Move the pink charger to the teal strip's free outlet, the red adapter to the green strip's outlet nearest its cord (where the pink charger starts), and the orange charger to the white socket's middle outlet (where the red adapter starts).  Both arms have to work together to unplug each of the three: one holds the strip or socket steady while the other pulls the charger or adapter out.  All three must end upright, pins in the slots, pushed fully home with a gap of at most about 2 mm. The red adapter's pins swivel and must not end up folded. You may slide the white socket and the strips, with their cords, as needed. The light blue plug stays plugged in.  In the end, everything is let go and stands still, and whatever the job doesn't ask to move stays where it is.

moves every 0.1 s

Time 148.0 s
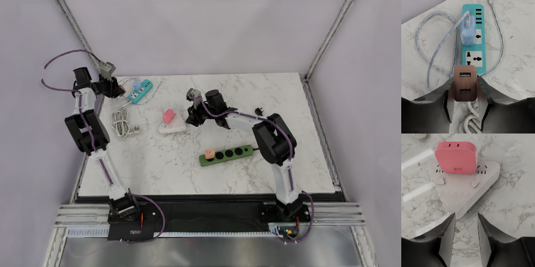C560 R477717397416543533542513590031 L395708438548550572584497446028

R477473496511486509500
R479472496510488509500
R480471497510489509500
R480471497510489509500
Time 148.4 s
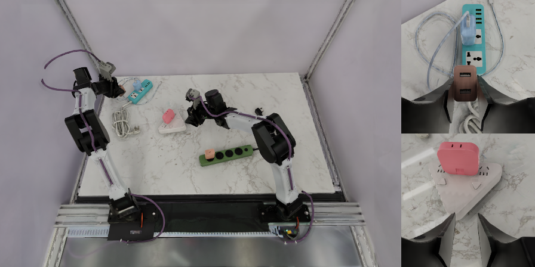C560 R476717397415542532540512591031 L395708438548550572584497446028

R480472497510489509500
R482474497509490508500
R486480496507492507500
R492489496504495504500
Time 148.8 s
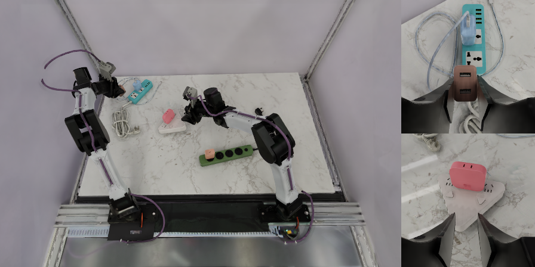C560 R472711397411536529533508594031 L395708438548550572584497446028

R497495498501497502500
hold
hold
R502502501
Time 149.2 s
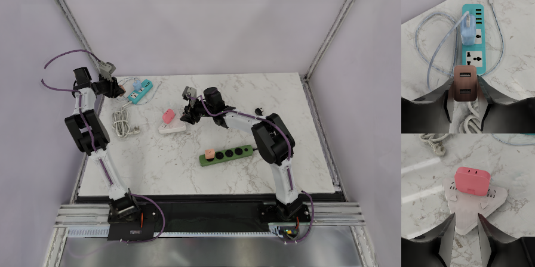C560 R470709396409533526529507595031 L395708438548550572584497446028

R502502501
R502502501
R502502501
R502502501
R502502501
R502502501
R502502501
R502502501
